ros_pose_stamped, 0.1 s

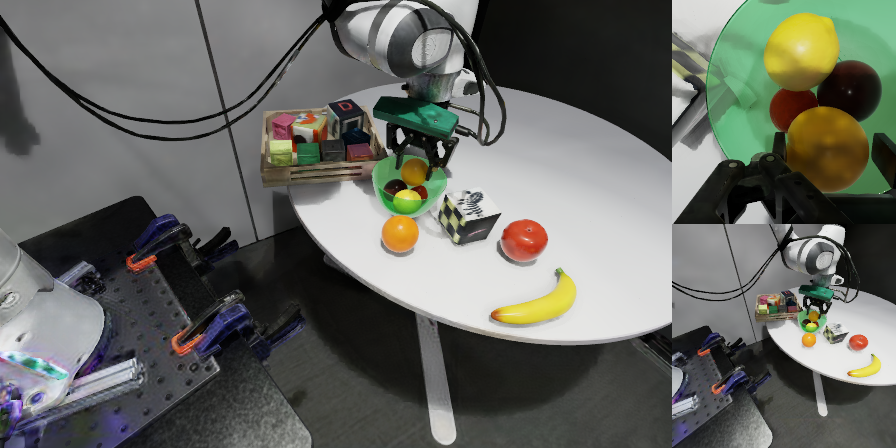R 661 -69 74, 0 -1 -100, -24 97 -1, 66. Camera 155 -388 493, 47 53 -71, 75 -66 0
pose: {position: {x: 0.6611, y: -0.0686, z: 0.0738}, orientation: {x: 0.122, y: -0.993, z: 0.003, w: 0.000}}
gripper: {position: 0.0661}

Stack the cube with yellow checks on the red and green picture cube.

pose: {position: {x: 0.6568, y: -0.0710, z: 0.0842}, orientation: {x: 0.122, y: -0.992, z: 0.001, w: 0.008}}
gripper: {position: 0.0658}
